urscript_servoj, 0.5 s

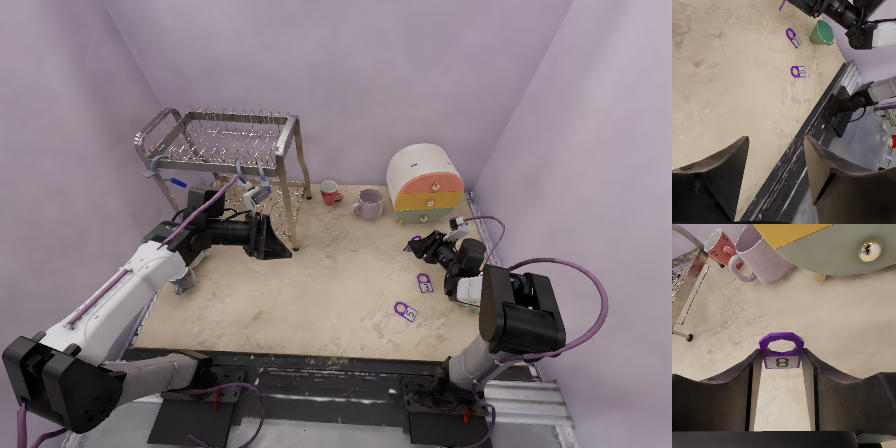R joints -13 97 30 51 -36 24, 408 -280 100, 89 40 -23, 24 -82 -52, 39. L joints -14 71 65 -34 47 -9, 264 106 257, 31 -84 -45, -60 -54 59, 55. Camera -91 -47 801, 63 4 -78, 4 -100 -1
servoj([-0.2206, 1.6884, 0.5308, 0.8884, -0.6231, 0.4130]) # right
rq_move(144) # right
servoj([-0.2410, 1.2458, 1.1310, -0.5984, 0.8282, -0.1548]) # left
rq_move(96) # left

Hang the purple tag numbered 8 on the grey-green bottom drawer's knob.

servoj([-0.1998, 1.9001, 0.6162, 1.1288, -0.4242, 0.1898]) # right
rq_move(176) # right
servoj([-0.1042, 1.0954, 1.2295, -0.8876, 0.6895, 0.1442]) # left
rq_move(97) # left
